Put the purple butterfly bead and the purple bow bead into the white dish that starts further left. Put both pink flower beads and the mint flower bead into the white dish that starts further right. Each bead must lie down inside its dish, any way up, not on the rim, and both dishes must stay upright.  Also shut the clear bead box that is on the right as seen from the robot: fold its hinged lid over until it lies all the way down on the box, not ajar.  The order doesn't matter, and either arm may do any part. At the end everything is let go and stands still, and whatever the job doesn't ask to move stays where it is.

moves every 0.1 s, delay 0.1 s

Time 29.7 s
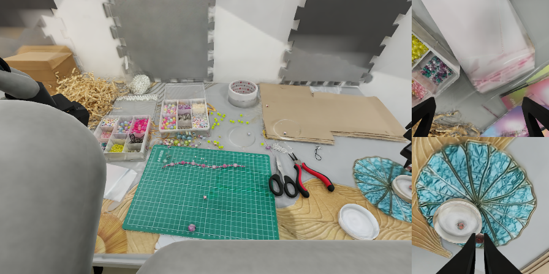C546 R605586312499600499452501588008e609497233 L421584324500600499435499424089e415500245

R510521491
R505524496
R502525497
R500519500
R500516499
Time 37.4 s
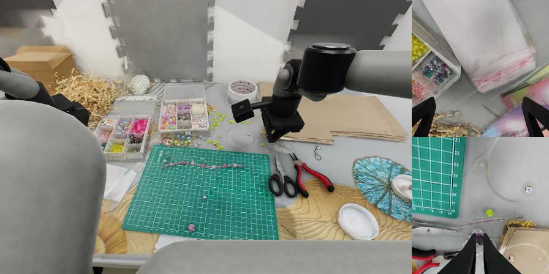C546 R540593338500600500494500600007e603523285 L421584324500600499435499424089e415500245

R500496498
R500496498
R499496498
R499497499
hold
hold
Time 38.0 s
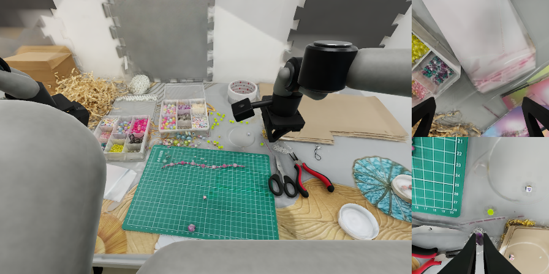C546 R540593338500600500494500600007e603523284 L421584324500600499435499424089e415500245

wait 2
R501492498
R502484497500499500494
R508483492501497500494
R513488485501495500494
R522496472499493500494
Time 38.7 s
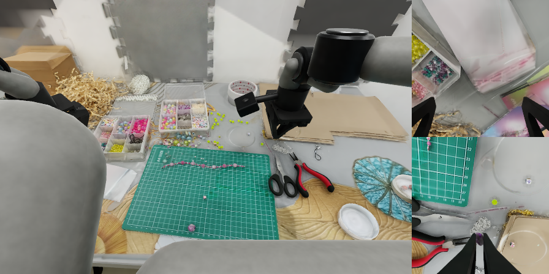C546 R542587335499600500491500600007e605518279 L421584324500600499435499424089e415500245

R529500465500491500494
R536502457500490499494e516469435
R539503452500489499494e509466423
R541497454502489500494
R541495457503489500494
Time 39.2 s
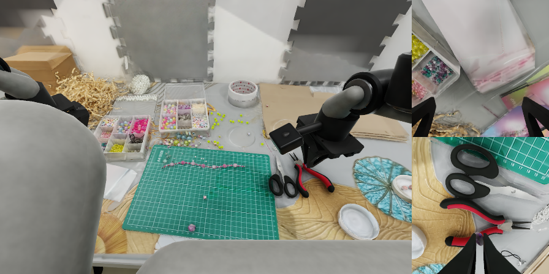C546 R556587313499600497472502596007e612508252 L421584324500600499435499424089e415500245

R540499456501490499494
R537497459502490499494
R530498469502492499494
R523502474501495500494
R514512485501497500494
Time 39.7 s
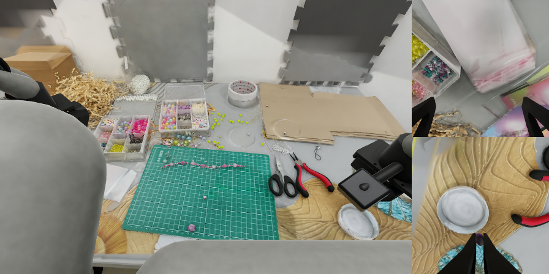C546 R572586294499600499454500589007e606503216 L421584324500600499435499424089e415500245

R509521491500499500494e500510493
R504523496e505509504
R503518503502498498494
R500514505502498499494
R499515499
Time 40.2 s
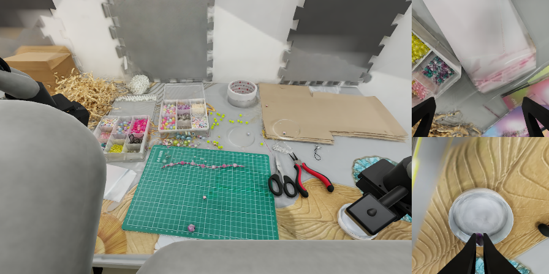C545 R577593292499600500453500588007e606503215 L423583327500600499435499424089e417498248

R501509500
R501505499
R501503500
R501503500
R501503500
R502503500
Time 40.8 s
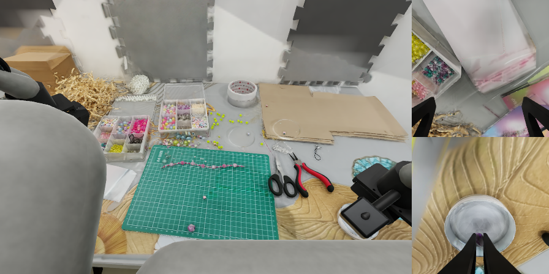C545 R577595292499600500453500588007e607503217 L423583327500600499435499424089e417498248

R501502499
hold
hold
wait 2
R499500500500500500514
R500500500500500500511
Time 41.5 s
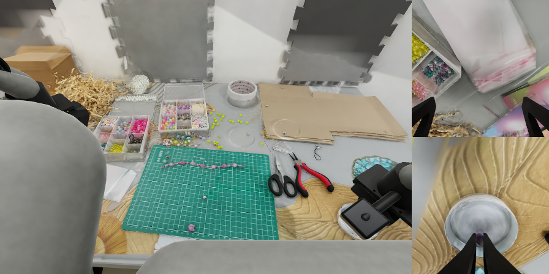C545 R577596292499600500453500588007e607503217 L423583327500600499435499424089e417498248

R500500500500500500509
hold
hold
hold
R500490500
R500481500
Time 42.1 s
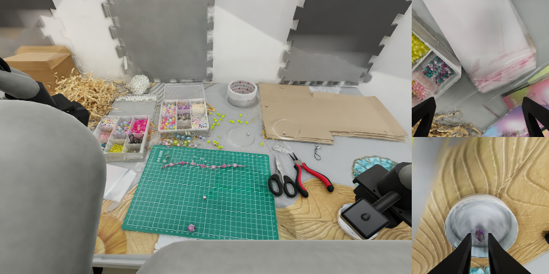C545 R577596292499600500453500588016e607503217 L423583327500600499435499424089e417498248

R497472503501499500500
R492470506501498500500
R483478511500495500500
R476487516500493500500
R462493523500490500500
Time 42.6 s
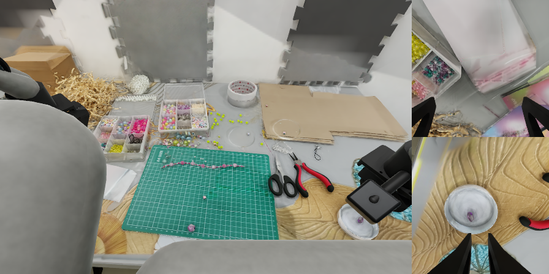C545 R574585296500600501449499586016e607503218 L423583327500600499435499424089e417498248

R453496527499487500500
R446498523499485501500
R444499518499484501500e494487565
R444499507499484500509e486485557
R445495503501483499509
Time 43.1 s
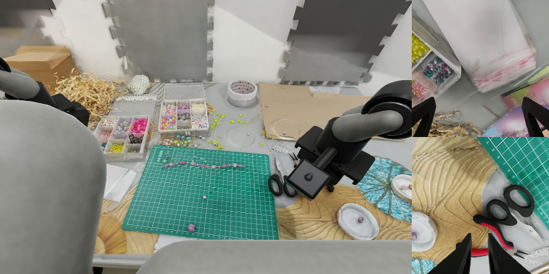C545 R550584305499600498432501573018e610499246 L423583327500600499435499424089e417498247

R441496490501483500506
R441500480500483500500
R440500474499483500500
R440499476499483501500e463489546
R441500474499483501500e456489544
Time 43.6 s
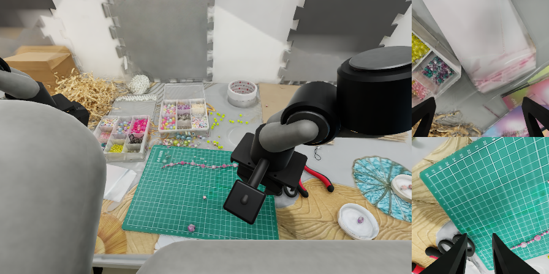C545 R522583299500600500414500551025e599495270 L423583327500600499435499424089e417498247

R444499477501483499500
R451499480501485499500
R458500481499488500500
R472506487499492500500
R482511492500495500500e473497510
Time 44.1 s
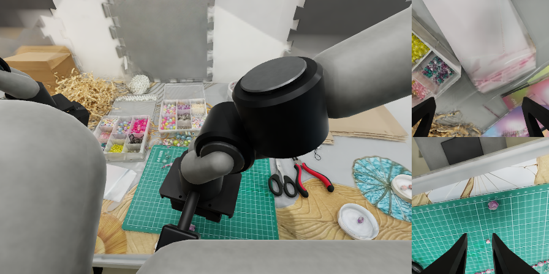C545 R500584289500600500404500529025e581493287 L423583327500600499435499424089e417498247

R492518496e479497506
R498520499
R500516500
R500511500
R499508501
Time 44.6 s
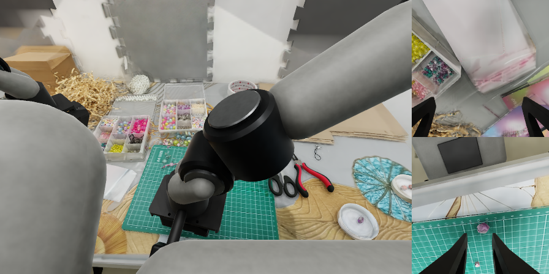C545 R495592287500600499403500525025e571494292 L423583327500600499435499424089e417498247

R499508501e491497500
R500505501e493496499
hold
hold
hold
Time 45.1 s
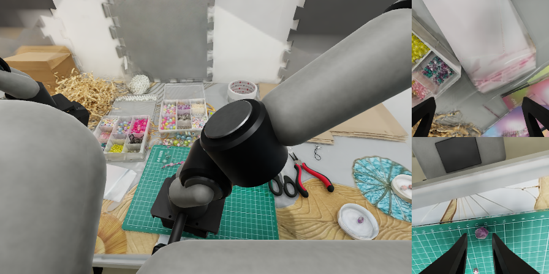C545 R495594288499600500403499525025e569495293 L423583327500600499435499424089e417498247

R499503501
R499506503
R500508502
R500508500
R500507500
R499505501e494498499
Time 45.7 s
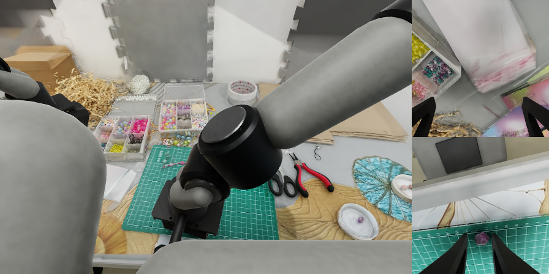C545 R495597288500600499403500525025e568495294 L423583327500600499435499424089e417498247

R499503501500500500475e495496498
R499502502500500500475
R501502501500500500488
R501502500500500500490
R501502500500500500490
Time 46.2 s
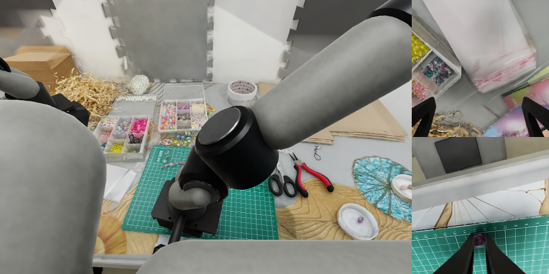C545 R494597288500600500403500525011e567494293 L423583327500600499435499424089e417498247

R501502500500500500490
R501497500
R501492500
R500485501
R500480501
R501482500
R502487499
R501493500e500492492
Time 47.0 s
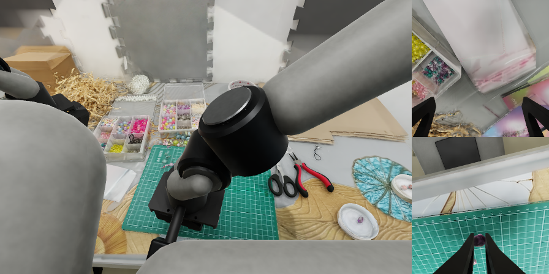C545 R494591289499600500403499525011e569491290 L423583327500600499435499424089e417498247

R500497500e498494494
hold
hold
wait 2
R502492500
R503485501500501500490
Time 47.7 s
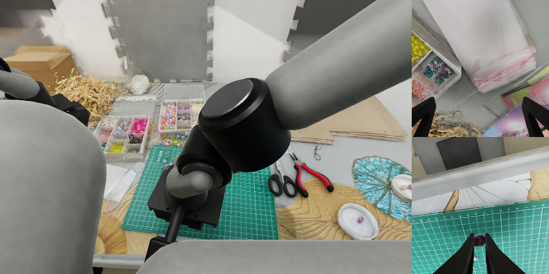C545 R495590288500600500403500525011e570489288 L423583327500600499435499424089e417498247

R511484506500503500490
R519488507500504500490
R533494512500507500490e527491472
R543497515500509499490e530491466
R551497521501512500490
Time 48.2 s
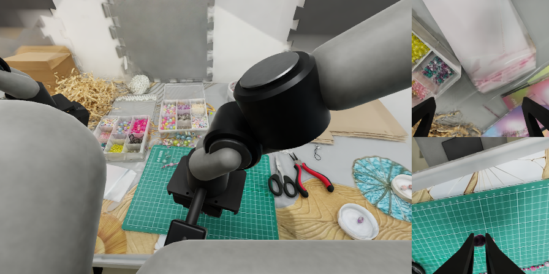C545 R504585292500600498405501532011e579486279 L423583327500600499435499424089e417498247

R553496522501512500490
R557497522501512500490
R556496523501512500490
R557496524501513500490
R557497523501512500490
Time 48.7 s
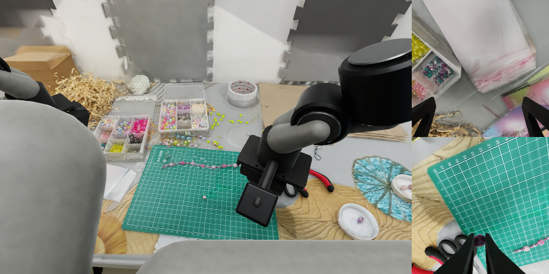C545 R527584300499600498412500548011e595487262 L423583327500600499435499424089e417498247

R556498514501512499490
R554499505501512499490
R550499490500511500490
R548499480501510500490
R543499472501509499490
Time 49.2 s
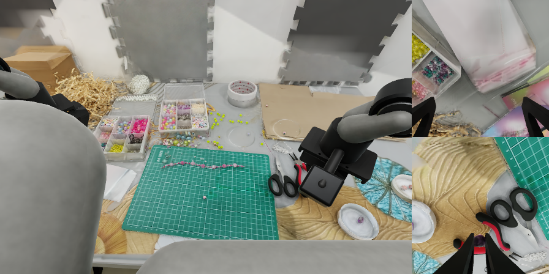C545 R556584304499600498425500566011e604493239 L423583327500600499435499424089e417498248

R538499468501508500490
R527501473501506500490e504538442
R521503482502505500490
R511514486
R507523491
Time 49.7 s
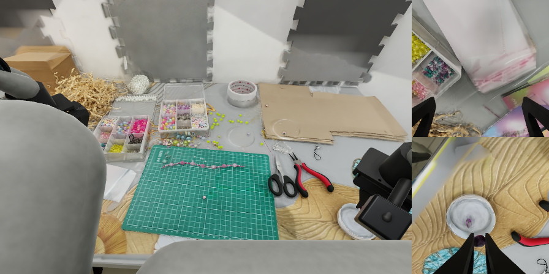C545 R572586291500600500432500573011e607507214 L423583327500600499435499424089e417498248

R502521498
R502520499
R502516499
R502513499
R502507500
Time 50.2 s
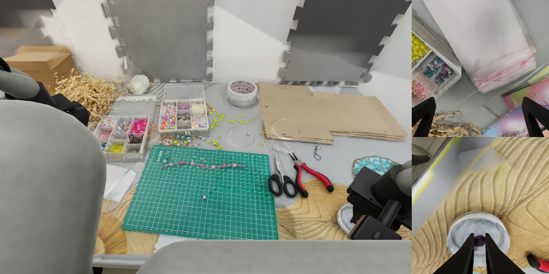C545 R572594290499600500432499573011e607506215 L423583327500600499435499424089e417498248

R502503500
R502501501
R502501501
R502501500
R502501500
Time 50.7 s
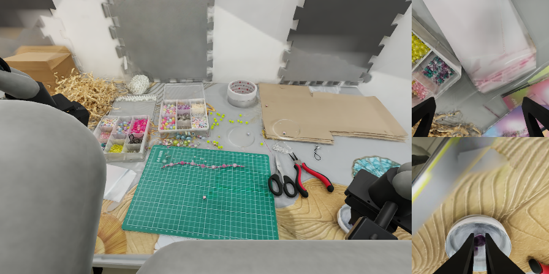C545 R572596290499600499432500573011e607506217 L423583327500600499435499424089e417498248

hold
hold
hold
R500500500500501500514
R500500500500501500511
R500500499500500500509
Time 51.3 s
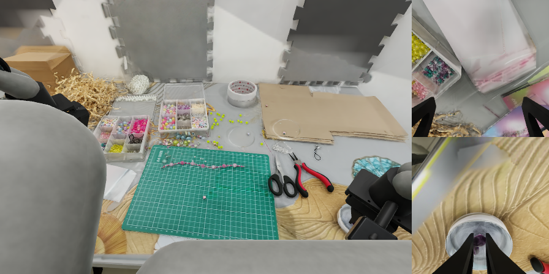C545 R573596290500600500432500574016e607506217 L423583327500600499435499424089e417498248

hold
hold
hold
R500491501
R500482501
R495473503
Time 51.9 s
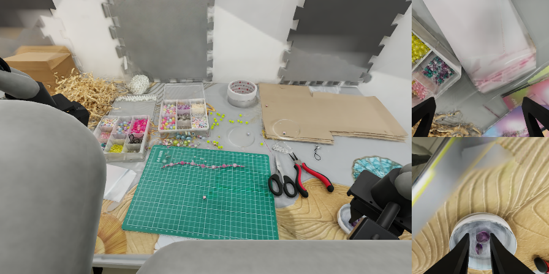C545 R574596289500600499433501574020e607506216 L423583327500600499435499424089e417498248

R491471504501501501500
R483478506500502501500
R477486508500503500500
R464493512500504500500
R454498515500505500500
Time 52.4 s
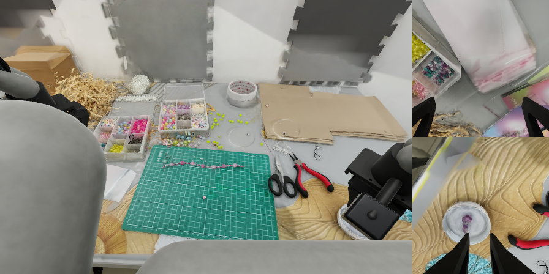C545 R567585293500600500437500578020e607505218 L423583327500600499435499424089e417498248

R447501517499505500500
R444502516498505500500e495476584
R442502516498505500500e488484588
R442505513497505500500
R442505513497505500500
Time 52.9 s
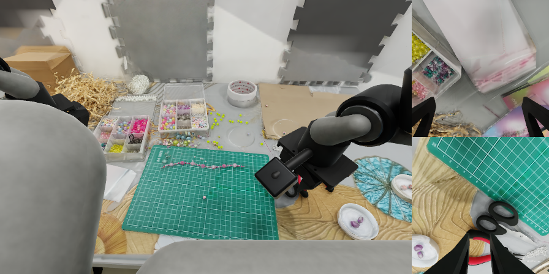C545 R544583303500600502447498585020e605493249 L423583327500600499435499424089e417498247

R443502517499505500500
R443503516499505500500
R442503516499506500500e452510559
R442502516498506500500e449513551
R442501516499506500500
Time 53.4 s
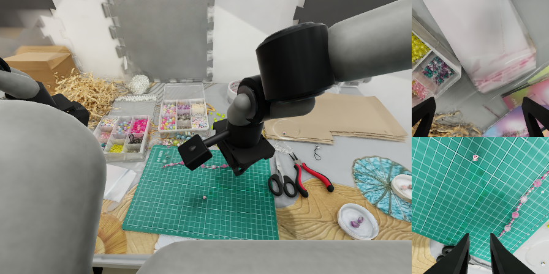C545 R516584312500600500458500591020e587495285 L423583327500600499435499424089e417498247

R441501516499506501500
R441502514499506500500
R442501515499506500500
R444501513499505501500
R455501509499504501500
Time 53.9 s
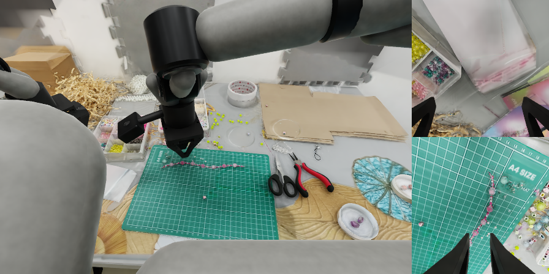C545 R487584324500600501472499596020e560504302 L423583327500600499435499424089e417498247

R463501505499503500500
R476507502
R483512501499501500500
R492518499
R497520499
